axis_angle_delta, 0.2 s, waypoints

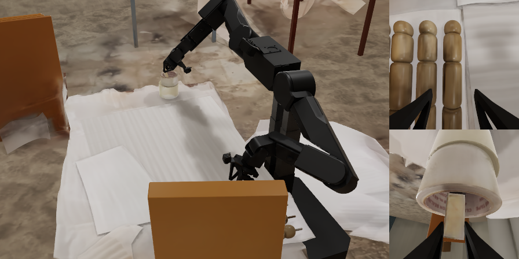R 235 -657 148, 37 -45 -81, 68 73 -9, 27. L 258 282 135, 50 -5 -87, -9 -100 1, 57. Camera 823 1425 1239, -28 -78 -56, -94 34 0

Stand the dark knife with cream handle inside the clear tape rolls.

right position: -0.1 0.0 -0.1; rotation: -0.99 -0.17 0.00 0.4; gripper: 4.8
left gripper: 5.8
